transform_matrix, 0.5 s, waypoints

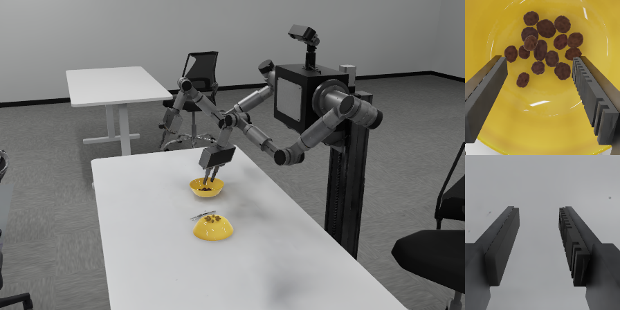R 547 -388 153, 42 0 -91, -1 -100 0, 24. L 402 -115 67, 23 -28 -93, -88 -48 -7, 39. Camera 940 1680 869, -32 -88 -34, -94 34 0
right matrix: 0.908 -0.005 0.420 0.547 -0.004 -1.000 -0.003 -0.388 0.420 0.001 -0.908 0.153; gripper: 0.024
left matrix: 0.426 -0.876 0.225 0.402 -0.834 -0.477 -0.279 -0.115 0.352 -0.069 -0.934 0.067; gripper: 0.039

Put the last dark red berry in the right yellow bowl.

right matrix: 0.908 -0.006 0.420 0.547 -0.005 -1.000 -0.004 -0.388 0.420 0.001 -0.908 0.153; gripper: 0.025
left matrix: 0.476 -0.801 0.363 0.472 -0.732 -0.589 -0.342 -0.053 0.488 -0.103 -0.867 0.150; gripper: 0.040
